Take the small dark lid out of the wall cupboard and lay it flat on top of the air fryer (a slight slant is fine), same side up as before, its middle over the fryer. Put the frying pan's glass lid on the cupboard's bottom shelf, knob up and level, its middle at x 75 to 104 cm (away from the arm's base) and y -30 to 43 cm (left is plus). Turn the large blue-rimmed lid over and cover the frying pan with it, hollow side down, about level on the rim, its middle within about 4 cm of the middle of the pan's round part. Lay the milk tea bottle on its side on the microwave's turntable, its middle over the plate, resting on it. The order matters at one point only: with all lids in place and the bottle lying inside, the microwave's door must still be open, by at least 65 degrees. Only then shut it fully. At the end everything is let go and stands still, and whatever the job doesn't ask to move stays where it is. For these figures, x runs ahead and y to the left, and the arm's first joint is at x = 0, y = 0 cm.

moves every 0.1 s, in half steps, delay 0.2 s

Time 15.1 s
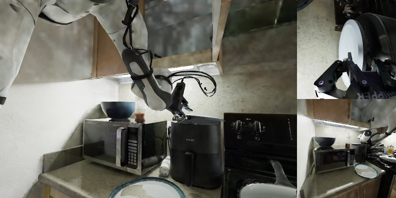C496 R559504438581539544473591469039e463437314

R498498496
R498498496
R498498496
R498498496
R498498496
R498498496
R498500496
R498500496
R489500487
R480500480
R458498463
R442494447
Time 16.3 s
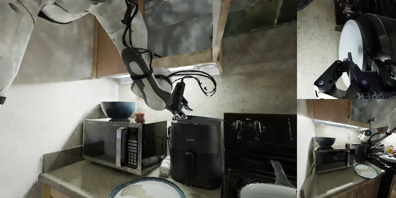C496 R559504437581539544473591468039e463436313

R433490425513510507500
R430486406525520513500
R447490386540536519524
R463496370553546523524
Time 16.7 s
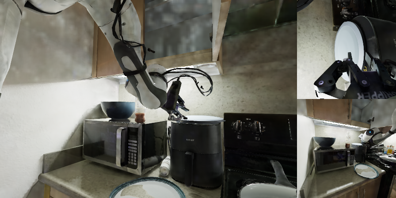C496 R552504431580540544471591470039e458433308

R492510359562556520522
R517520352566560518513
R535528351568562514500
R545530351568560512500
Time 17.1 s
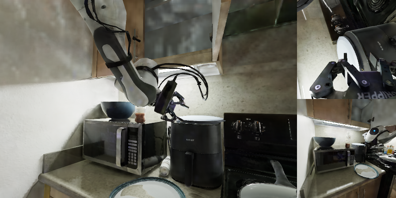C496 R548504414585539536458591499062e450430297

R550528354569560510500
R551526357569560507500
R550524358569560507500
R550524361570558506500
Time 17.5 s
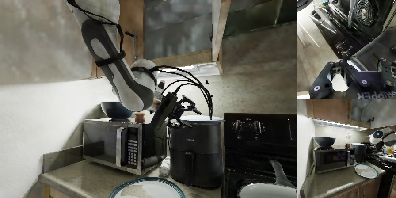C496 R554509393590538520457581541064e446429291

R550524361569558507500
R548524360569560507500
R547526362569560507500
R547526362570562508500
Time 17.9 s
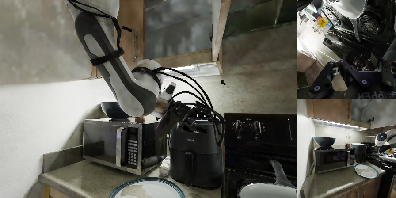C496 R562514372592539504471560575064e445428288

R546528363567562509500
R547528366567560509500
R542528383563554508500
R536526398556546508500
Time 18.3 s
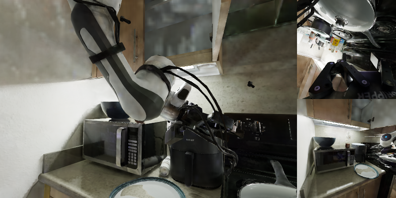C496 R569518351589544489496531595064e444428284

R526520430544534507500
R518514454534524504500
R511508478523514502500
R506506492514506500500
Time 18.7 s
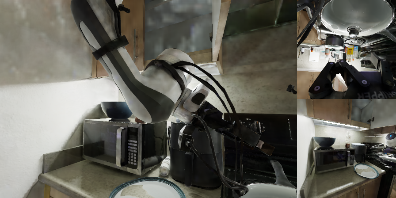C496 R574522335584551480518508598064e445428282

R504504501510504500500
R503504502507502500500
R503504502507502500500
R503504502507502500500
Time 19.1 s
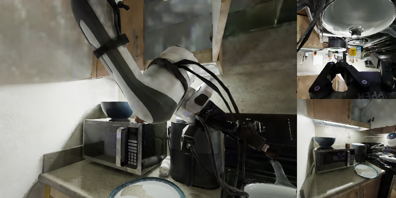C496 R575522333583553480522503598064e445428282

R504504501
R504502501
hold
R502500504
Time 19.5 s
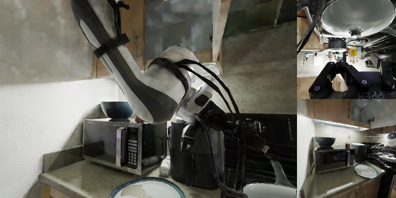C496 R575522333582553480523501597064e445428282

R501500506
R501500506
R502500504
hold
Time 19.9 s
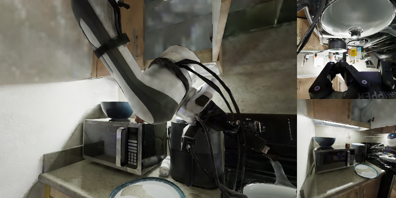C496 R575523333582554481523500597064e445428282

R503500500
R504498498
R504498498
R503498500
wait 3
R513510499498500496500
R520524500
R540550496497500493500
R556574494497500490500
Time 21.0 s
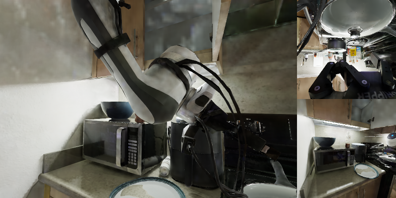C496 R575523333583553481522500598064e446428282

R569590493497500488500
R577600496497502488500
R575588495498502489500
R572574495499502492500
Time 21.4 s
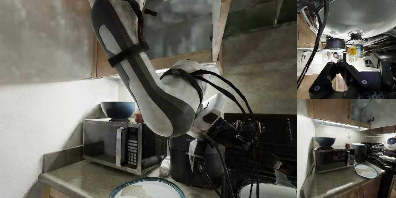C496 R582531332586548481521500598064e454429289

R565552492
R559536490
R546522491
R533514492
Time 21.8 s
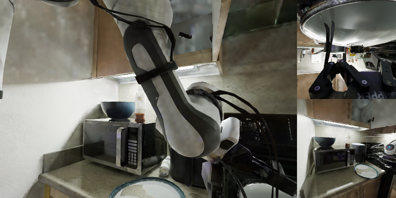C496 R591542332588544480521501598064e465433298

R519510494
R511506495
R505506496
R503504495
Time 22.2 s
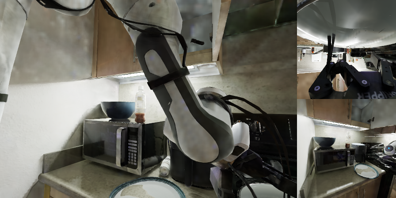C496 R595544331588543480522502598064e469435301

R501504496503500502460
R501506496503500502460
R501506496503500502460
R498504499503500502460
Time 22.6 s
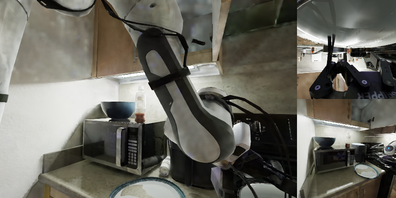C496 R596544331588542479522501598056e470435301

R499502502502500501460
R499502502502500501460
R499502502502500501460
R499502502502500501460
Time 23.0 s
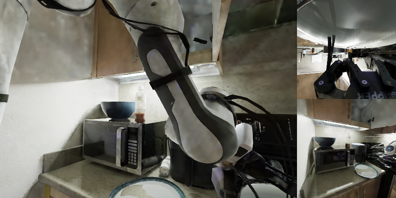C496 R596544330588543480522501598039e470435301

hold
hold
R498502503
R498502503
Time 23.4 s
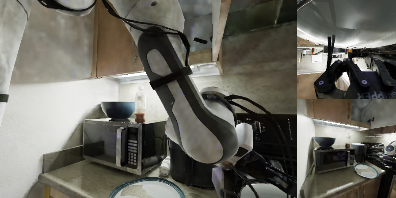C496 R596544330588543480522500598039e470435301

R498502503
R498502503
R498502503
R498502503
R498502503
R498502503
R498502503
hold
R498484503
R497466500
R497424500
R498382496
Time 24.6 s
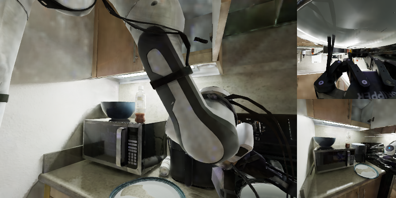C496 R596544331588544480522500598039e470435301

R483344510497496498490
R470316518492490494490
R435310539491480491490
R400318554491472491490
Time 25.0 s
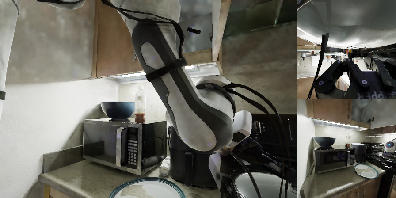C496 R595536334586548482522497598039e465433297

R372332566490468493490
R361340568490468493490
R357344565490468493490
R359348564491468491490
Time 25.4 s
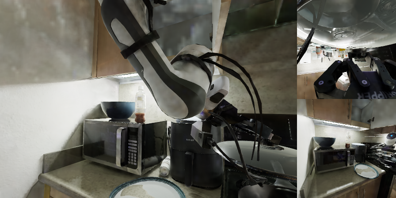C496 R584514347588547496507496600039e451429286

R363350562491468491490
R365354561491468491490
R367356562490468493490
R370358562490468493490
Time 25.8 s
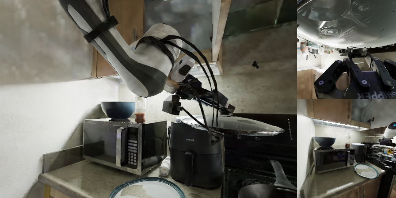C496 R565495363588546512489495599039e436429274

R371360563490468493490
R375364561490468493490
R386360553490470493490
R397354552489474492490
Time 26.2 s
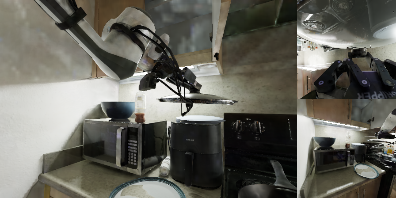C496 R545476378584545529470495595039e429432264

R413344543489476492490
R426336538489478495490
R442328530489478495490
R455320522488480496490
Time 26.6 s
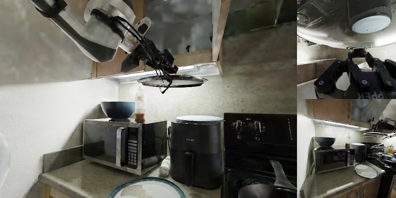C496 R527457391579543544453495588039e428435257

R471312513488480496490
R484308508487482498490
R497304505488482499490
R504304508487482501490
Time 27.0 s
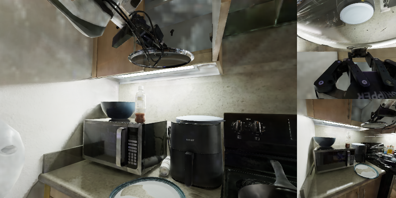C496 R517431397574541554443496582039e432435255

R515324523487484501490
R525344537486484500490
R548394571486488500490
R565436598486492500490
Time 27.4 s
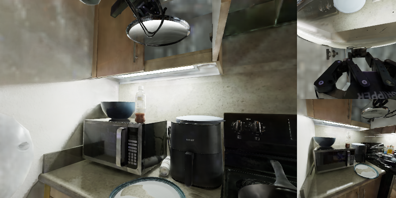C496 R515402398569540561435496576039e437433259

R582480625486496502490
R594504641487498501490
R598512651488500499490
R600510653491500496490
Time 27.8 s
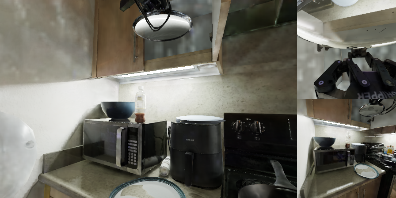C496 R522394411565542563432496573039e444429275

R598506651492498494490
R597502650493498493490
R590500638493500493490
R586500628494500491490
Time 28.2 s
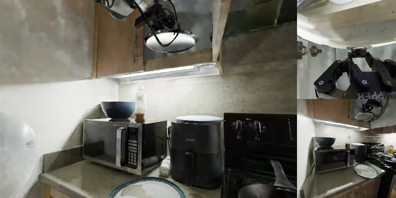C496 R535401433564545562432496573039e450430297

R564506593494500491490
R543514560494500491490
R522518531493500493490
R511518513493498493490
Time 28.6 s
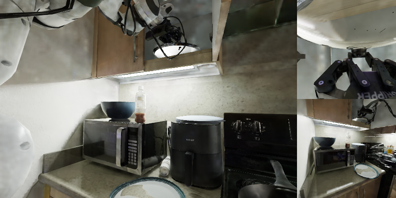C496 R546406452564545562432496573039e457437318

R507510497495500494490
R506508492495500494490
R505506486493500495490
R503506485492502497490
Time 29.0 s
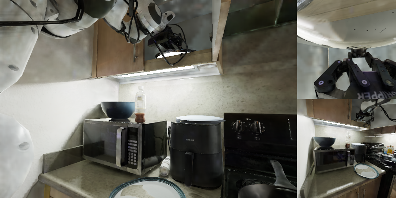C496 R548411457565543563431497573039e459440323

R502506484494502498490
R500506483493502500490
R500506483493502500490
R500506483491502499490
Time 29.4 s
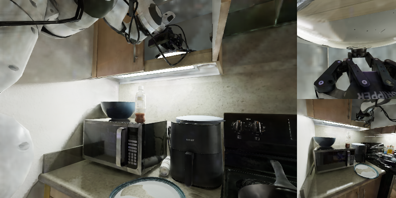C496 R548411457565542563431498572039e459440323

R500506483493502500490
R499504484493502500490
R496504485494500501490
R495502489
